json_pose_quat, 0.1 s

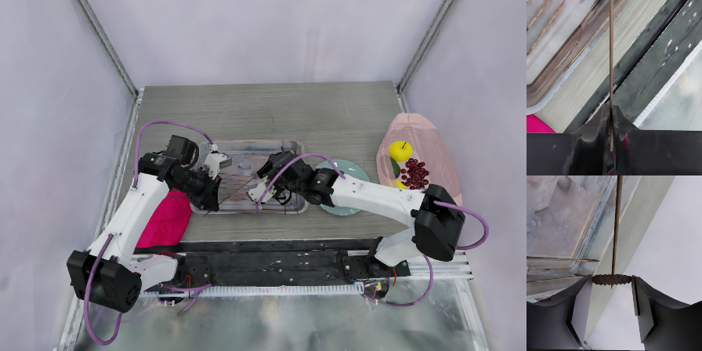R 294 -10 168, 60 49 -63, 48 42 77, 43. L 167 167 172, 4 -58 -81, -71 -59 39, 1. Camera -154 37 941, 47 -1 -88, -5 -100 -1
{"right": {"position": [0.294, -0.010, 0.168], "rotation": [0.185, 0.378, 0.821, 0.386], "gripper": 0.043}, "left": {"position": [0.167, 0.167, 0.172], "rotation": [0.276, 0.882, -0.358, 0.135], "gripper": 0.001}}

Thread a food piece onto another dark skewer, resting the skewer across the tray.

{"right": {"position": [0.287, 0.007, 0.170], "rotation": [0.174, 0.375, 0.824, 0.387], "gripper": 0.042}, "left": {"position": [0.170, 0.167, 0.173], "rotation": [0.274, 0.882, -0.356, 0.142], "gripper": 0.000}}
